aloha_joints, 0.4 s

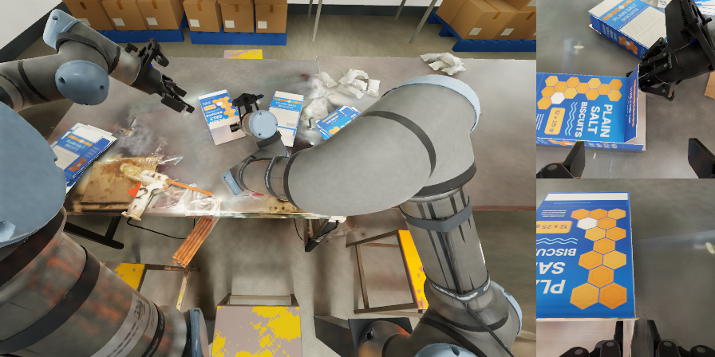R joints -50 -138 -91 6 77 12, 763 78 42, 69 27 -67, 37 -93 0, 24. L joints -70 -111 -92 -62 53 81, 695 239 205, 27 -55 -79, -89 -45 0, 87. Camera 132 -2 655, 51 -2 -86, -2 -100 1
[-1.224, -1.938, -1.604, -1.083, 0.921, 1.416, 1.00, -0.873, -2.417, -1.590, 0.106, 1.339, 0.212, 0.27]

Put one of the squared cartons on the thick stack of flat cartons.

[-1.224, -1.938, -1.604, -1.083, 0.921, 1.416, 0.99, -0.876, -2.433, -1.563, 0.097, 1.341, 0.210, 0.00]
